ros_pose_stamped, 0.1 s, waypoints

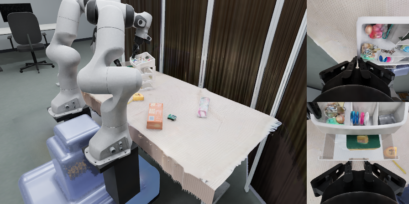R 413 292 147, 39 -18 -90, -41 -91 0, 34. L 561 338 221, -36 15 -92, -40 -92 0, 5. Camera -357 -892 650, 59 64 -49, 73 -68 0
right_pose: {position: {x: 0.4131, y: 0.2919, z: 0.1475}, orientation: {x: 0.954, y: -0.202, z: 0.215, w: 0.047}}
right_gripper: {position: 0.0337}
left_pose: {position: {x: 0.5611, y: 0.3378, z: 0.2208}, orientation: {x: -0.959, y: 0.202, z: 0.197, w: 0.039}}
left_gripper: {position: 0.0050}

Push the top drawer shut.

right_pose: {position: {x: 0.4692, y: 0.2675, z: 0.1474}, orientation: {x: 0.942, y: -0.199, z: 0.264, w: 0.057}}
right_gripper: {position: 0.0349}
left_pose: {position: {x: 0.5618, y: 0.3370, z: 0.2199}, orientation: {x: -0.958, y: 0.205, z: 0.197, w: 0.038}}
left_gripper: {position: 0.0000}
